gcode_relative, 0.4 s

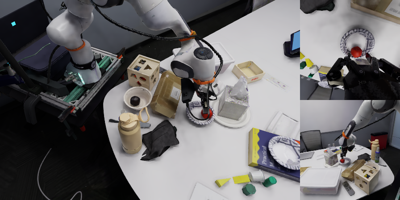R 686 41 79, 22 8 -97, -35 94 0, 64. Camera 662 -571 834, -26 56 -79, 91 42 0

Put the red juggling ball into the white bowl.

G91 G1 X10.9 Y5.4 Z-24.4 A-0.1 B0.1 C4.0 S64.1
